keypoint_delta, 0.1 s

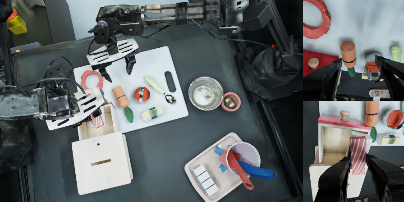R -154 604 101, 19 98 10, 89 -21 41, 24. L -99 688 243, 4 95 -29, 89 10 44, 55. Camera 769, 1 97 22, 100 -1 0

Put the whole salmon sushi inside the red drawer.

R495503490506499504495502496 L495497490503501503495500499
